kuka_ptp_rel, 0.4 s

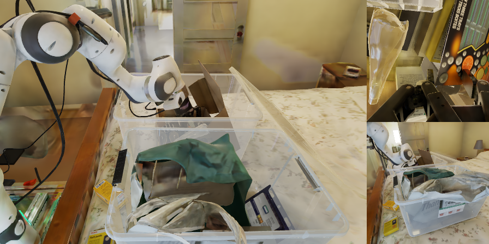R joints 57 38 -14 -102 -15 150 123, 542 468 33, 35 -4 -94, 84 46 30, 43. Camera 470 -399 661, 3 83 -56, 100 -4 0

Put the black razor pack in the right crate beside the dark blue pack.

PTP_REL {A1 -0.45, A2 -0.30, A3 0.45, A4 0.15, A5 0.48, A6 -0.44, A7 -0.52}
GRIP(0.5)
